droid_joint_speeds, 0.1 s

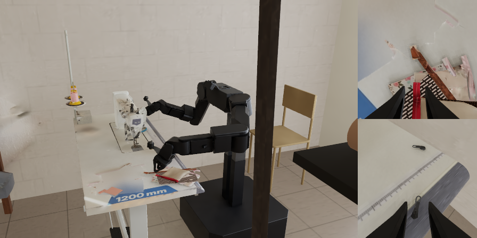R joints 4 40 -19 -109 -22 -40 63, 467 -575 18, 58 -60 -55, -72 -70 0, 30. L joints 77 -56 -80 70 81 -35 -56, 654 338 50, 33 -37 -87, -75 -66 0, 28. Torso joints 160. Base. Camera 1060 1637 805, -35 -87 -34, -93 37 0

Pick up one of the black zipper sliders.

[0.01, -0.03, 0.02, 0.05, 0.00, 0.03, -0.12, 0.70, 0.00, 0.00, 0.00, 0.00, 0.00, 0.00, 0.00, 0.70, 0.000, 0.000, 0.000, 0.00]
